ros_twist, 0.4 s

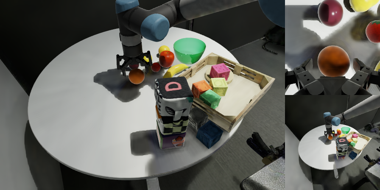R 721 354 51, 1 0 -100, -32 -95 0, 85. Camera 134 550 547, 66 -24 -72, -42 -91 -8

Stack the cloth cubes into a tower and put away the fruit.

twist: {linear: {x: 0.000, y: -0.001, z: 0.002}, angular: {x: 0.00, y: 0.00, z: 0.00}}
gripper: {position: 0.081}
